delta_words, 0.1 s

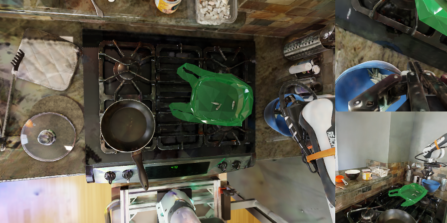R 577 597 -10, 2 100 -1, -40 1 92, 5. Camera 770, 21 98 -1, 98 -21 0

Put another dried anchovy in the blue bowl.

R right 45 down 1 cw 3 tipleft 1 close 4
